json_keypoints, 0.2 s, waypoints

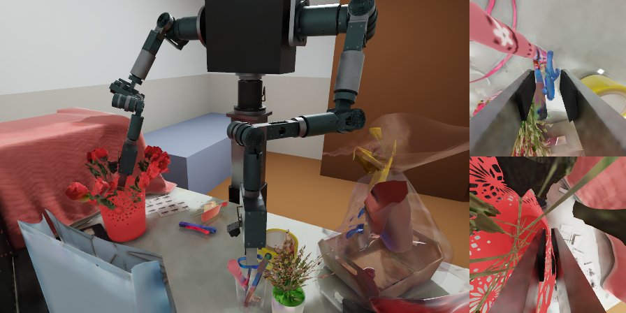R 530 -246 142, 29 -17 -94, -64 -76 -6, 5. L 597 296 126, 5 3 -100, -83 -55 -5, 28. Base. Head 0 58. Camera 1078 537 569, -81 -48 -34, -51 86 0
{"right": {"points": [495.0, -225.7, 254.8, 537.5, -236.5, 142.4, 521.5, -255.6, 141.0]}, "left": {"points": [590.9, 292.7, 245.8, 576.9, 282.7, 124.7, 616.6, 308.9, 127.3]}, "base": [0.0, 0.0, 0.000], "head": [0.000, 1.013]}

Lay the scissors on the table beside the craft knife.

{"right": {"points": [494.8, -225.8, 254.9, 535.7, -238.5, 142.3, 522.8, -253.8, 141.2]}, "left": {"points": [590.8, 293.5, 236.6, 576.6, 283.5, 115.4, 616.5, 309.9, 118.1]}, "head": [0.000, 1.011]}
